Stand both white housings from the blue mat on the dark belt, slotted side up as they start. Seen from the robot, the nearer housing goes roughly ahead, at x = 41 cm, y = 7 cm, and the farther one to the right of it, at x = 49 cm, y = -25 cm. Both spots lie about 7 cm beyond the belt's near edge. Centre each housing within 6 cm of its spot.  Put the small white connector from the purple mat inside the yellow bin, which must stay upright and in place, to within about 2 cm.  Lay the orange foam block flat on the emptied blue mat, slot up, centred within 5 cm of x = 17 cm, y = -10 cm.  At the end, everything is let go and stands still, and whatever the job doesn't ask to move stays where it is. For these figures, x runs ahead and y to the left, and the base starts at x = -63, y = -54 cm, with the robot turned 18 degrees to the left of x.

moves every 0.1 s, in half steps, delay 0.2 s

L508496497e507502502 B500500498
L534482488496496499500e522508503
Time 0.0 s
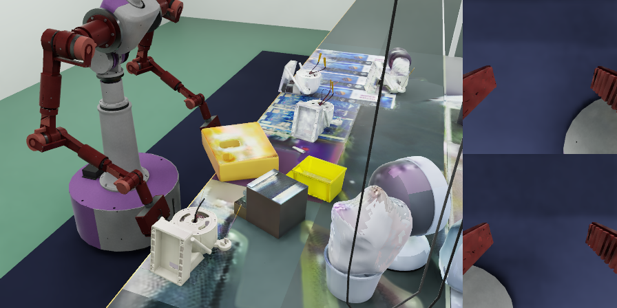C530 R429810613530595489465500406092e324707646 L480810808531594487466498406092e380700851 E500544

L568466478491492499500e544516505
L597446470487490498500e567520510
L621426459484488497500e590522515
L643402453482488496500e613520519
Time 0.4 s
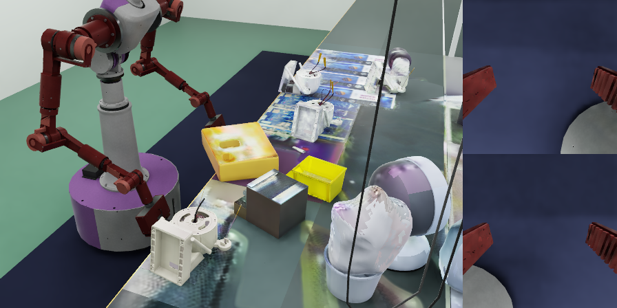C530 R429810613530595489466500406092e324707646 L489806805531594485469495405092e388702852 E500544

L649380447480490498500e630514520
L650356445479490501500e647504520
L645334442479492501500e656490521
L631314449482496502500e661472523
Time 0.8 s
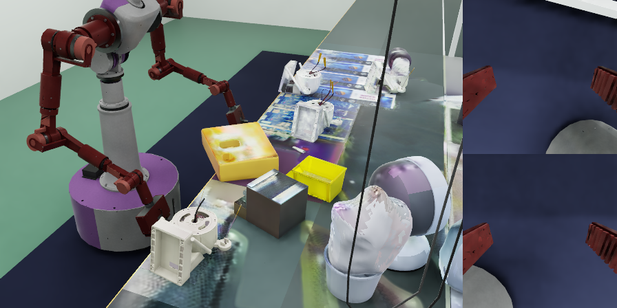C530 R430810613530595489466500406092e324707646 L518784796533591476477483404092e413705856 E500544

L610302457484498503500e657456525
L589292464487500505500e656438527
L564288477489502506500e646422529
L541290496496504506500e631408534
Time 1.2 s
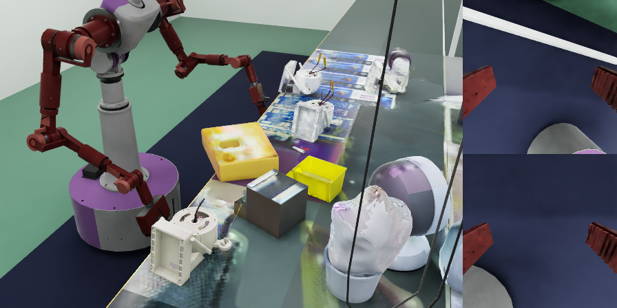C530 R430810613530595489466500406092e324707646 L543745786531589466481471406092e446698862 E500544

L516298509499504504500e615398536
L494310524502502506500e594394539
L475326538506502506500e577392538
L467338546508502506500e562394537
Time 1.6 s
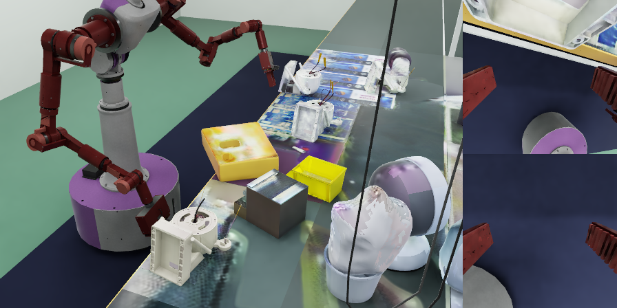C530 R429810613530595489465500406092e324707646 L550703787525590464481468407092e472678869 E500544

L457362552510500505500e543400538
L452378555510498505500e528408537
L453396553510498503500e518422532
L454416550510500503500e510436528
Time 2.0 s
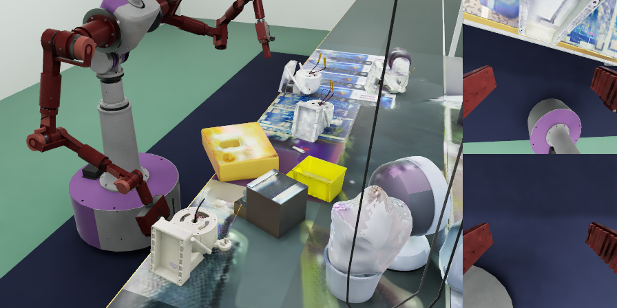C530 R429810613530595489465500406092e324707646 L542671798520594471483475405092e484657877 E500544

L459438540508500504500e504450522
L468456530506498500500e500464517
L480476516e499482509
L492492501e501494502
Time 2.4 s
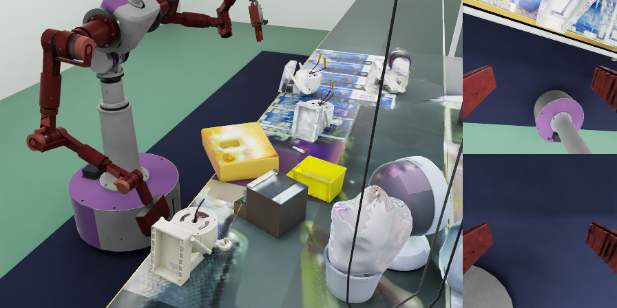C530 R429810613530595489465500406092e324707646 L533655809518596479485481403092e487644883 E500544

L496498495
L496498495
L496500495
L498500494
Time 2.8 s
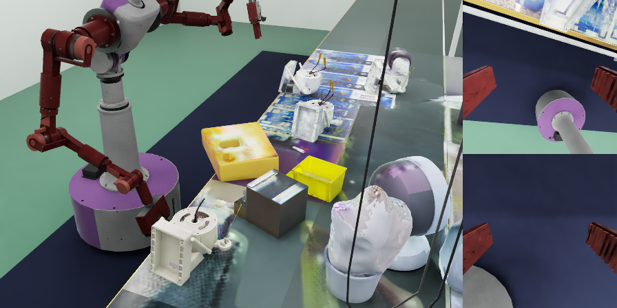C530 R429810613530595489465500406092e324707646 L531653811518596480485482403092e487642884 E500544

L499500496
hold
B505497495
B509495490
B513493486
B516491482
B517490481
B518490481
B518490481
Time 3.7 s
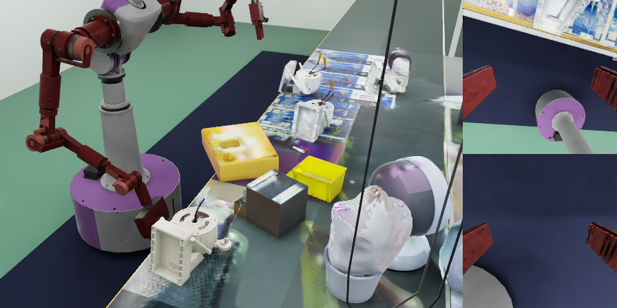C530 R428810609530595488463500407092e324707645 L535653804518596479483482403092e492641879 E500544

B518490481
B518490481
B517490480
B517490480
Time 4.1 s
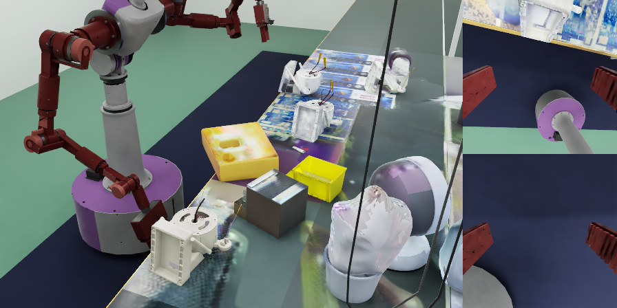C530 R427810603529595487460500408092e323707642 L540653794517596479479482404092e500641870 E500544

B517490480
B518490481
B518490481
B518490481
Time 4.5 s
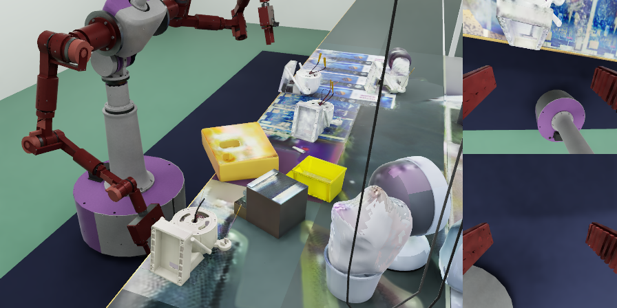C530 R425810597529595486456500410092e323707640 L545653784516596478476482405092e508641861 E500544

B518489481
B518489480
B518490480
B518490481
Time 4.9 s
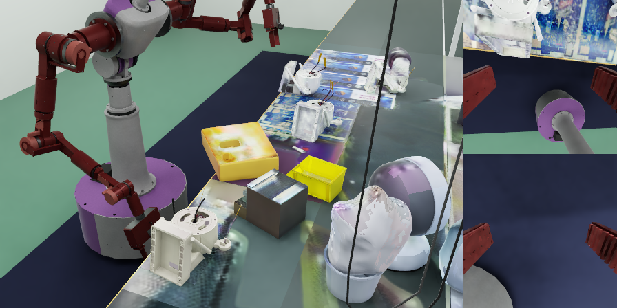C530 R423810591528595485453500412092e323707638 L550653773515596477472482406092e515641852 E500544

B518490481
B517490481
B517490481
B517490480
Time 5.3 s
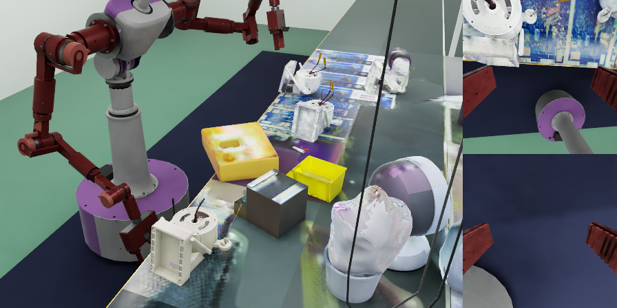C530 R420810585528595484450500413092e322707635 L554653762515596477469482407092e522641842 E500544

B518490480
B518490480
B518490481
B518490481
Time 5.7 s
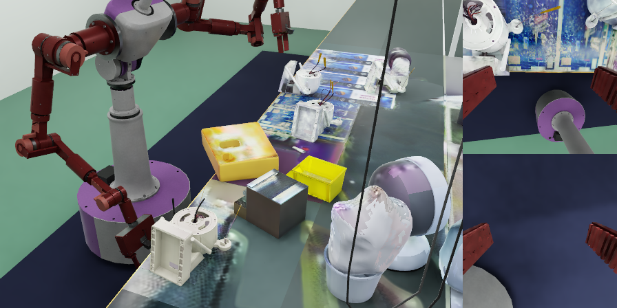C530 R418810579527595483447500415092e321707633 L558653751514596476465482408092e529641833 E500544

B518490481
B518490481
B518490481
B518490481
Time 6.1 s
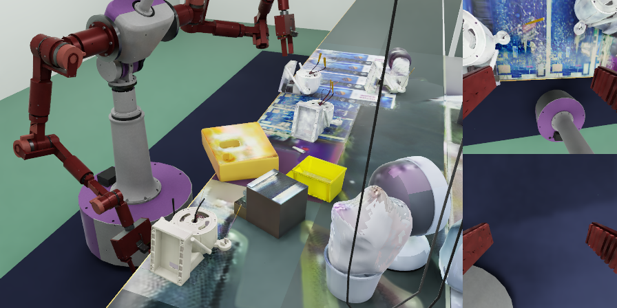C530 R415810573526595482444500417092e320707631 L561653740513596476462482409092e536641823 E500544

B518490480
B517490480
B517490480
B517490480
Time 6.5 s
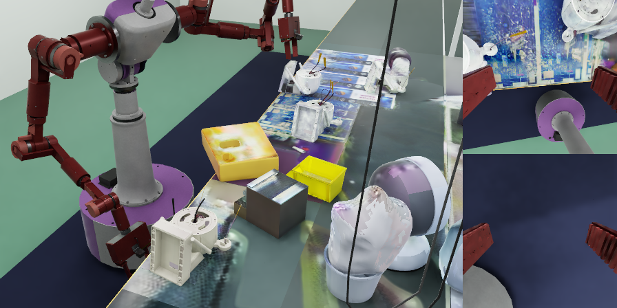C530 R412810568526595481441500419092e320707629 L565653729512596475459482411092e542641812 E500544

B518490481
B518490481
B518490481
B518491481
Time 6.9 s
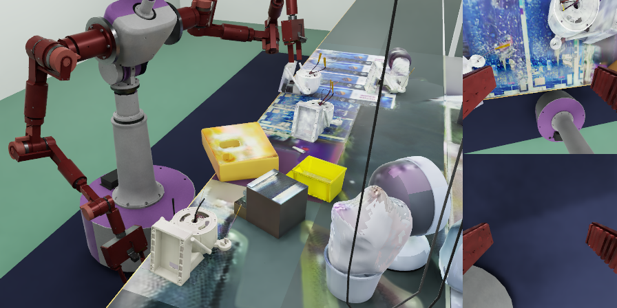C530 R408810562525595480438500422092e319707626 L567653718511596475455482412092e547641802 E500544

B518491481
B518491481
B518490481
B518490480
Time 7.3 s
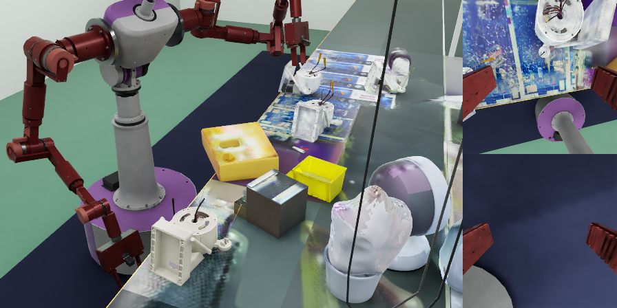C530 R405810557524595479435500424092e318707624 L569653706510596475452482414092e553641791 E500544

B518490480
B518490480
B518490481
B518490481
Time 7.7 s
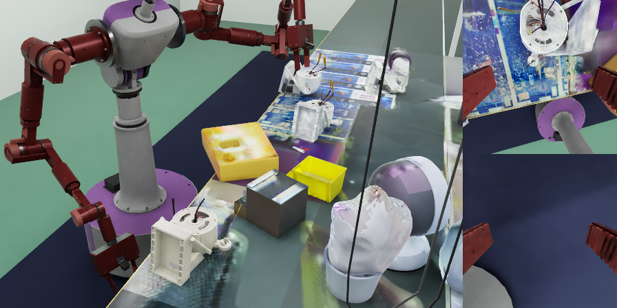C530 R402810552523595478432500427092e317707622 L571653695509596474449482416092e558641780 E500544

B518490481
B518491481
B517491480
B517491480
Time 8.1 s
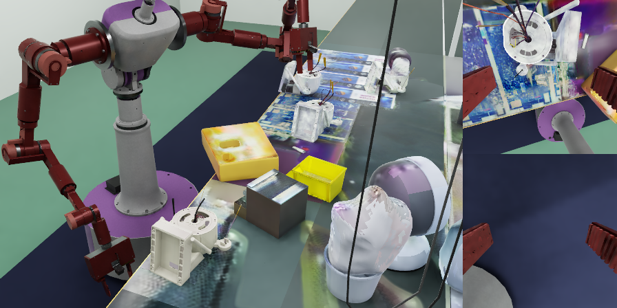C530 R398810546523595477430500429092e315707620 L572653683508596474446482418092e562641769 E500544

B518490480
B514493486
B509495491
B505497495
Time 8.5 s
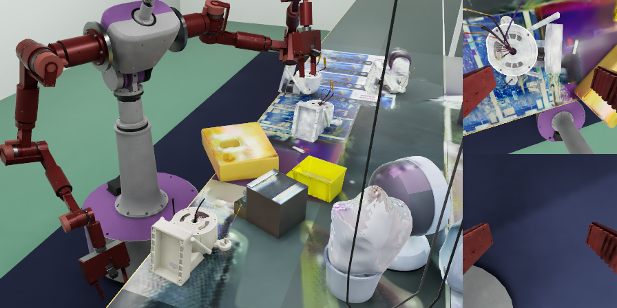C530 R394810542522595476427500432092e314707619 L573653672507596474443482420092e566641759 E500544

hold
hold
hold
hold
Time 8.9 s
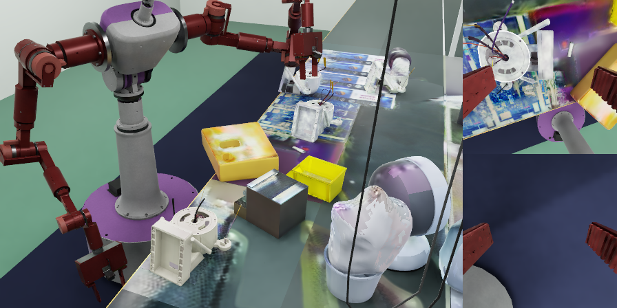C530 R392810540521595476426500433092e314707618 L573653668507596473442482421092e568642754 E500544

L501528487506500508472
L503554476510502515472
L503562473510502515491
L503564473512502514500
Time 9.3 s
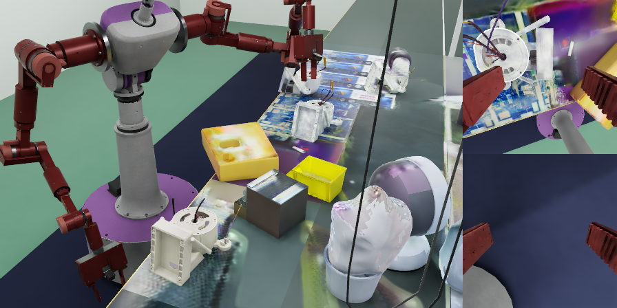C530 R392810540521595476426500433092e314707618 L573657666503597476442482420070e568642752 E500544

L501536484507502510500
L500510494
hold
hold
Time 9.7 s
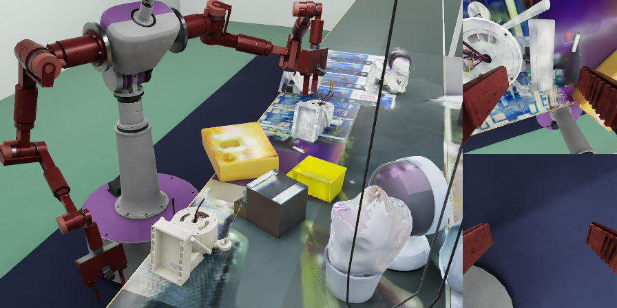C530 R392810540521595476426500433092e314707618 L574667662495598482443482420065e568645748 E500544

hold
L501520496500496497500
L504540493500494497500
L504548493
L502548491500496500500
L500544492
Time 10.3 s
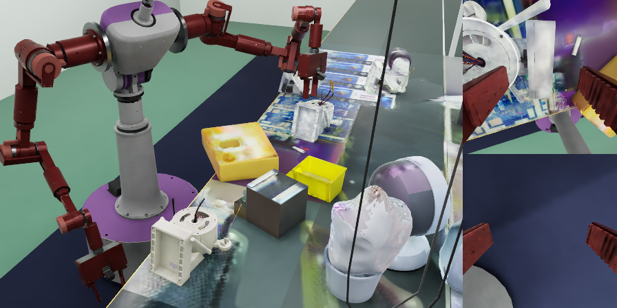C530 R392810540521595476426500433092e314707618 L575671660496598481444482419065e567647748 E500544

L498540493
L500538494
L498538496
L497522497
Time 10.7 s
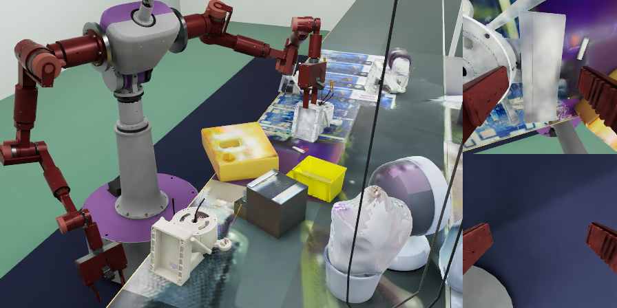C530 R392810540521595476426500433092e314707618 L575680658496598481446482418065e565650750 E500544

L500506500
hold
hold
L500500500500500500460
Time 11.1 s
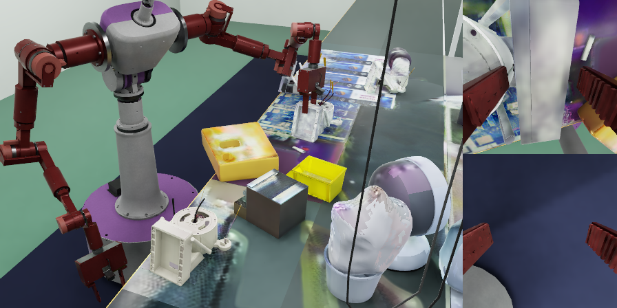C530 R392810540521595476426500433092e314707618 L574684658496598482446483418065e565652751 E500544

L499500499500500500460
L499502499500500500460
L500500500500500500467
L500500500500500500468
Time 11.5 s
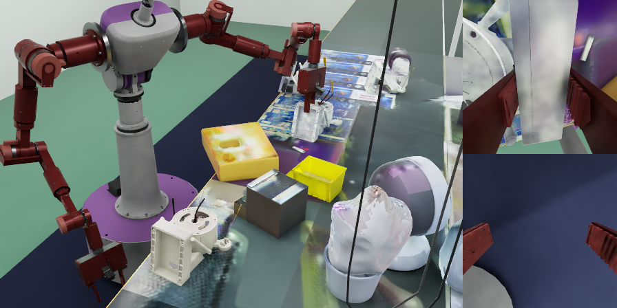C530 R392810540521595476426500433092e314707618 L574684658496598481445482418033e565652751 E500544

L500502500500500500468
L500484500
L500466500500502500490
L500460500
L500458500
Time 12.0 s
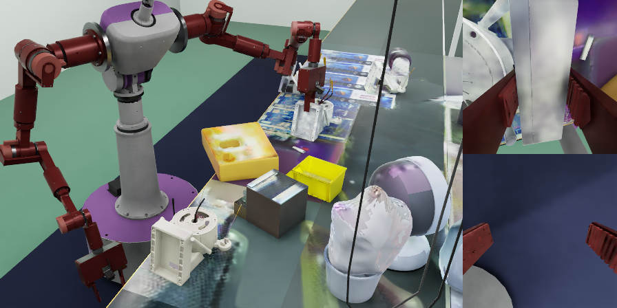C530 R392810540521595476426500433092e314707618 L574682658496598482445483418033e565651750 E500544

L500476500
L501494499
hold
hold
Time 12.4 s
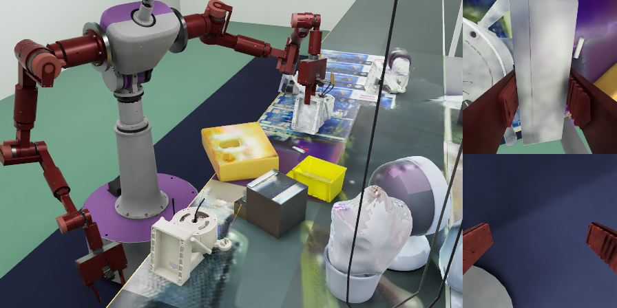C530 R392810540521595476426500433092e314707618 L574676658496598481445482419033e566648748 E500544

L519500479499504501490
L538500459499506501490
L560498436500508500490
L575498422500512500490
L579498415500512500490
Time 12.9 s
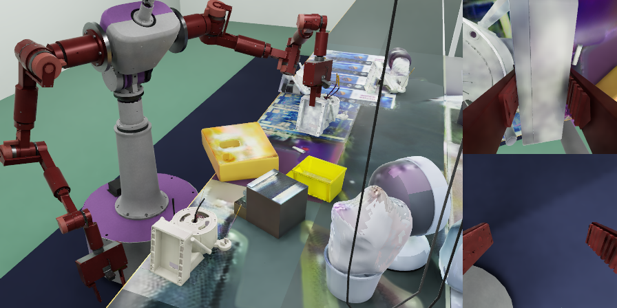C530 R392810540521595476426500433092e314707618 L581676653495598481442482420033e567647742 E500544

L578498414500512500490
L578498414500512500490
L578498414500510500490
L564500426500510500490
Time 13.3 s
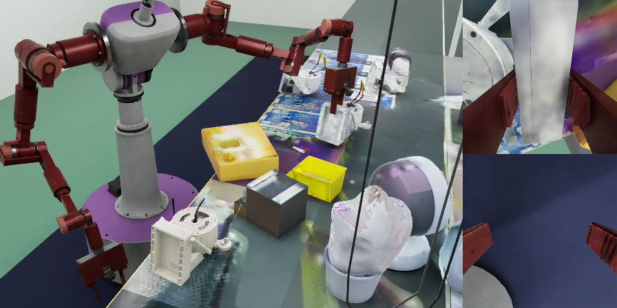C530 R392810540521595476426500433092e314707618 L598676635493598482435482426033e569640723 E500544

L550506440500510500490
L528516466
L511524483
L504532498
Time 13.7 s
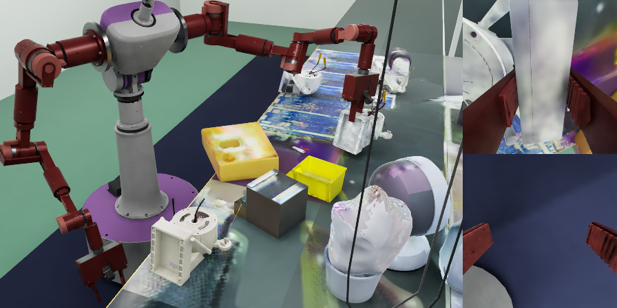C530 R392810540521595476426500433092e314707618 L611678622492598483430482431033e566632705 E500544

L500532500
L500520500
L500504500
hold
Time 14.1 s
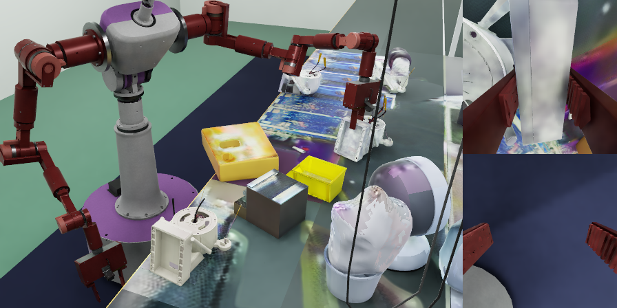C530 R391810540521595476426500433092e313707618 L611684620491598483430482431033e566634702 E500544

hold
L501502501500500500532
L501502501500500500532
L500500500500500500521
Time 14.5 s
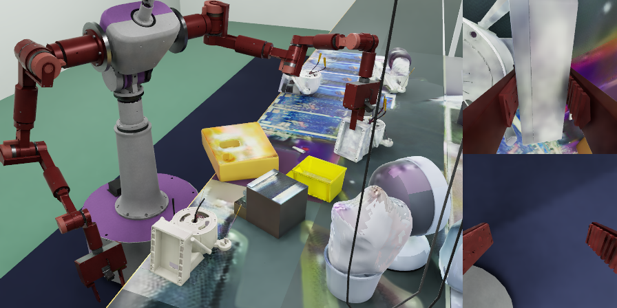C530 R391810540521595476426500433092e313707618 L611684620492598483429482431038e566634702 E500544

hold
hold
hold
L503470506
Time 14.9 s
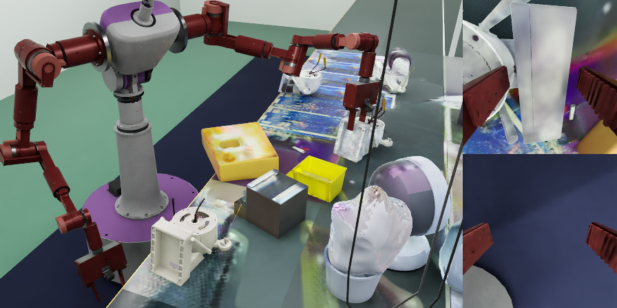C530 R391810540521595476426500433092e313707618 L611684619492598483429482431064e566633702 E500544

L505438513
L508404524
L508382532
L500400565496508499500
L488430598493518499500
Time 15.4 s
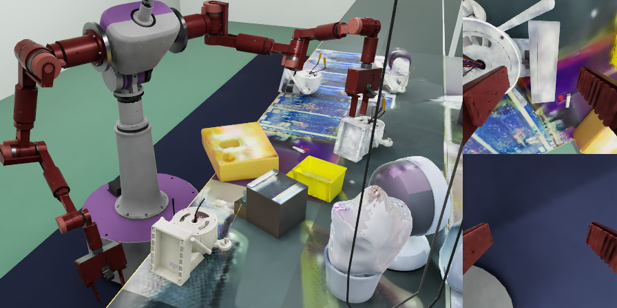C530 R391810540521595476426500433092e313707618 L612668623492598483429482432064e567628705 E500544

L483468620493524499500
L482494632493522499500
L473502630493524499500
L476504630493524499500
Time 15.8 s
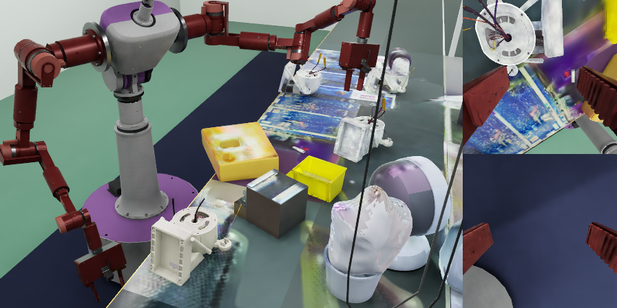C530 R391810540521595476426500433092e313707618 L609655643490597479420480444064e571627722 E500544

L478504634493522499500
L475504631496524499500
L473502630496524499500
L476502630493522499500
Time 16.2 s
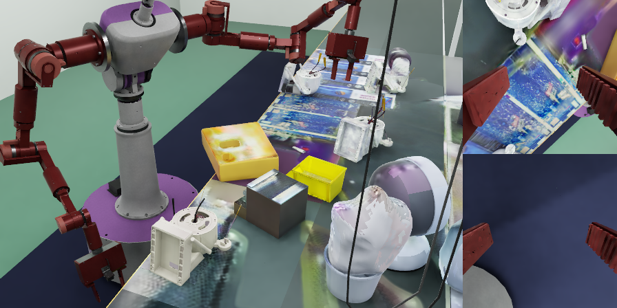C530 R391810540521595476426500433092e313707618 L603655672486596476410478461064e570635748 E500544

L475504634493524499500
L473504630494524500500
L473502630494522500500e443478619
L473502633493522499500e433464623
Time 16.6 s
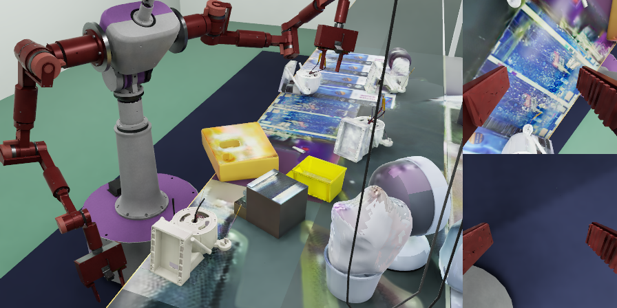C530 R391810540521595476426500433092e313707618 L598655699483595474404477481064e562637773 E500544

L475502631493522499500
L473502630494522500500
L472502634496522499500
L473504633496522499500
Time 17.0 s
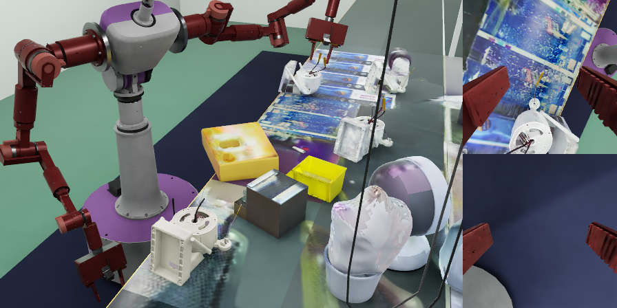C530 R391810540521595476426500433092e313707618 L591656727478594472403478501064e547628797 E500544

L470502636497522500500
L470500636497522500500
L471500631494522500500
L473500630494520500500
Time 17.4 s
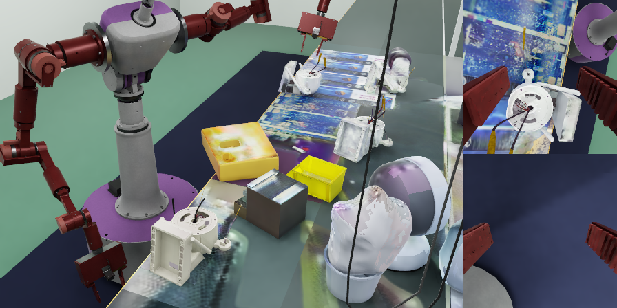C530 R392810540521595476426500433092e313707618 L585656755474593473405479522064e527606815 E500544

L468522615493520499500
L463544594493520499500
L468554544497510500500
L476558500
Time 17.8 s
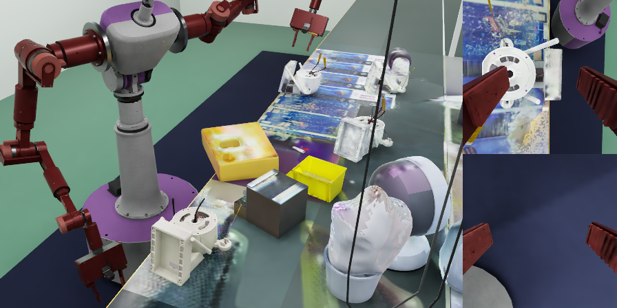C530 R392810540521595476426500433092e314707618 L578659782469591473410481539064e514598820 E500544

L487534493e486510506
L496508499e496510504
hold
hold
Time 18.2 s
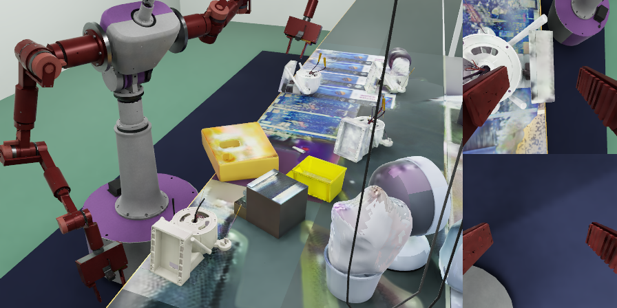C530 R392810540521595476426500433092e314707618 L574668785469591473411482541064e509598822 E500544

hold
L494524497501492499500
L487548496501486499500
L486550492500492500500
L485546489
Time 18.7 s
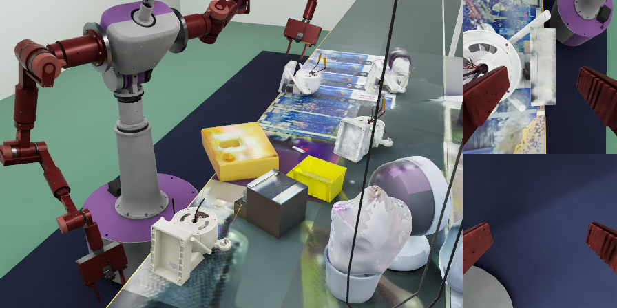C530 R392810540521595476426500433092e314707618 L573672784470591473409482538064e508598822 E500544

L487542488
L485542486
L491522492
L499504499
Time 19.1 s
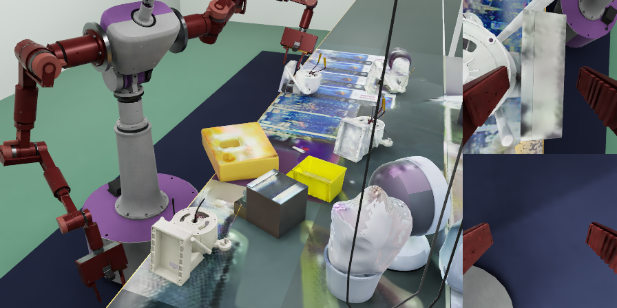C530 R392810540521595476426500433092e314707618 L570682782471591472408482536064e505598823 E500544

hold
hold
L500500500500500500460
L500500500500500500460
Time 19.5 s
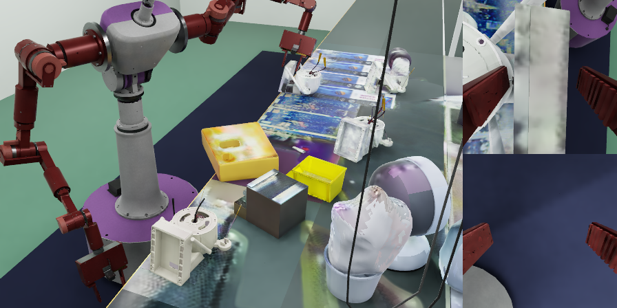C530 R392810540521595476426500433092e314707618 L569684781470591472409481536064e505598823 E500544

L500500500500500500460
L500500500500500500468
L500500500500500500468
L500500500500500500468
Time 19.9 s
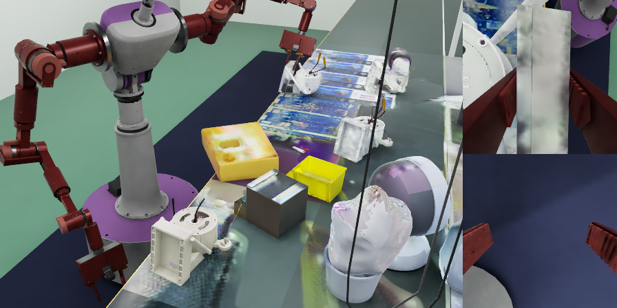C530 R392810540521595476426500433092e314707618 L569684781470591472409481536033e505598823 E500544

L500484500
L500466500
L500462500
L500462500
L500478500
